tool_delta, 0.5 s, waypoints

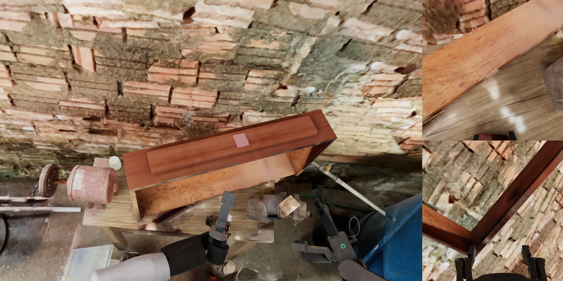R 457 895 320, -38 -17 91, -53 -76 -37, 70. L 177 1164 294, 15 84 52, 96 0 -27, 46. Camera 1179, 11 87 48, 99 -13 0

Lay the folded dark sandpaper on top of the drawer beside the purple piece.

R500500500 L515499478498500504489
